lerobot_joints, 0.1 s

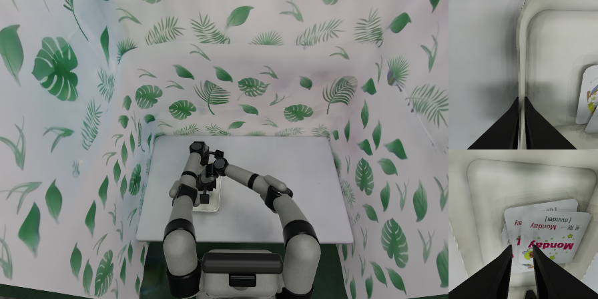R joints -52 -7 -68 -58 -48 -34 -67, 430 149 55, 1 9 -100, 0 100 9, 26. L joints -45 1 -16 -35 -63 3 -78, 588 168 27, -5 0 -100, -100 6 5, 5. Camera -107 26 1242, 54 2 -84, 1 -100 -2
{"right_j1.pos": -52.0, "right_j2.pos": -6.5, "right_j3.pos": -67.7, "right_j4.pos": -57.7, "right_j5.pos": -47.8, "right_j6.pos": -33.6, "right_j7.pos": -66.6, "right_grip.pos": 29, "left_j1.pos": -45.1, "left_j2.pos": 0.6, "left_j3.pos": -16.0, "left_j4.pos": -34.7, "left_j5.pos": -62.9, "left_j6.pos": 3.0, "left_j7.pos": -77.6, "left_grip.pos": 6}

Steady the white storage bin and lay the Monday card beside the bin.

{"right_j1.pos": -51.3, "right_j2.pos": -8.5, "right_j3.pos": -67.3, "right_j4.pos": -54.9, "right_j5.pos": -49.2, "right_j6.pos": -35.3, "right_j7.pos": -66.8, "right_grip.pos": 30, "left_j1.pos": -45.1, "left_j2.pos": 0.5, "left_j3.pos": -15.8, "left_j4.pos": -35.0, "left_j5.pos": -63.1, "left_j6.pos": 2.8, "left_j7.pos": -77.8, "left_grip.pos": 0}
